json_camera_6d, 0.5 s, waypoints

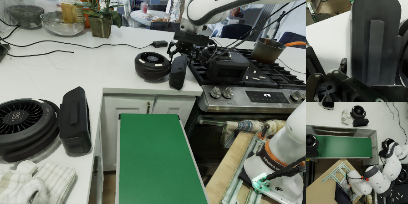R 135 -189 843, -14 77 62, -97 -23 6, 89. Camera 486, 15 -76 -63
{"arm": {"position": [0.135, -0.189, 0.843], "rotation": [-0.191, 0.592, -0.783, -0.971, -0.232, 0.062], "gripper": 0.089}}

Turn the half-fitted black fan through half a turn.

{"arm": {"position": [0.132, -0.179, 0.856], "rotation": [-0.204, 0.609, -0.767, -0.968, -0.244, 0.063], "gripper": 0.089}}
